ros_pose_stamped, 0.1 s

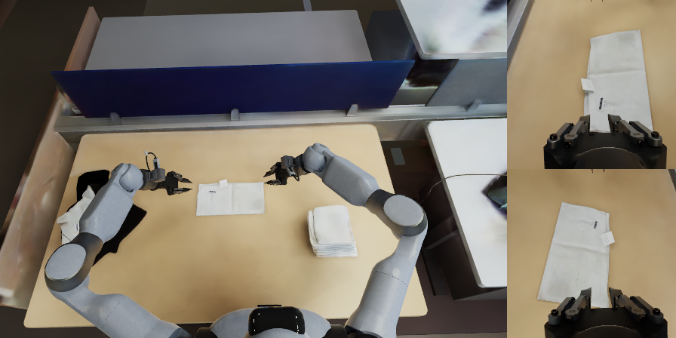R 630 -18 129, 16 59 -79, 96 8 26, 27. L 610 291 133, 27 -56 -79, -96 -8 -27, 27. Camera 25 28 1276, 50 0 -87, -2 -100 -2
right_pose: {position: {x: 0.6301, y: -0.0182, z: 0.1292}, orientation: {x: -0.611, y: -0.722, z: -0.295, w: 0.137}}
right_gripper: {position: 0.0270}
left_pose: {position: {x: 0.6096, y: 0.2915, z: 0.1328}, orientation: {x: 0.669, y: -0.668, z: 0.308, w: 0.109}}
left_gripper: {position: 0.0272}

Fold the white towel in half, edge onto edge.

right_pose: {position: {x: 0.6270, y: -0.0199, z: 0.1324}, orientation: {x: -0.611, y: -0.722, z: -0.295, w: 0.136}}
right_gripper: {position: 0.0275}
left_pose: {position: {x: 0.6066, y: 0.2925, z: 0.1358}, orientation: {x: 0.668, y: -0.668, z: 0.308, w: 0.109}}
left_gripper: {position: 0.0278}
